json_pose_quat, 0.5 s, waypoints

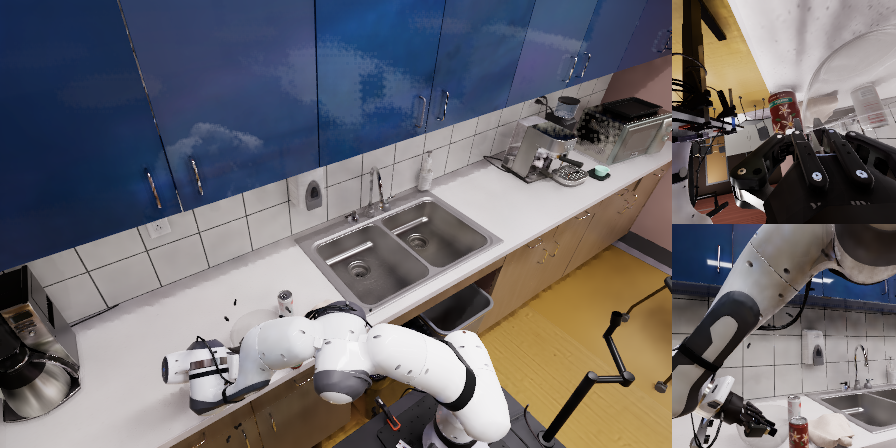R 502 306 85, 3 -83 -55, 98 -8 17, 22. Camera -216 533 1200, 65 -44 -62, -56 -83 0
{"arm": {"position": [0.502, 0.306, 0.085], "rotation": [0.373, 0.674, 0.566, -0.294], "gripper": 0.022}}

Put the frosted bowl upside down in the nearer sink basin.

{"arm": {"position": [0.502, 0.302, 0.091], "rotation": [0.359, 0.676, 0.575, -0.289], "gripper": 0.000}}
